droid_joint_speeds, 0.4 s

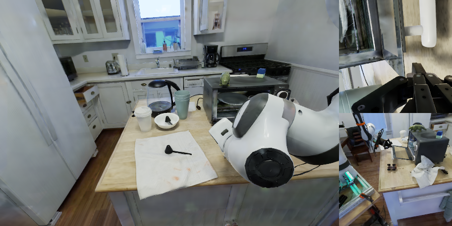R joints 14 25 9 -135 -98 121 68, 533 36 53, 56 -66 -51, -33 39 -86, 0. Camera 316 473 417, 71 -53 -46, -63 -77 -7

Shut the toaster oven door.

[-0.14, -0.32, -0.06, 0.02, 0.11, 0.20, -0.40, 1.00]
